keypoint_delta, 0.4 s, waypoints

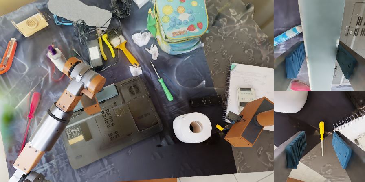R 398 705 77, 0 100 -1, 64 1 77, 42. L -122 727 186, 0 100 0, 39 0 -92, 45. Camera 800, 7 96 28, 100 -7 0

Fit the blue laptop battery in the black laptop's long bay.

R500500500503500503497500497 L500505500492501518508501481
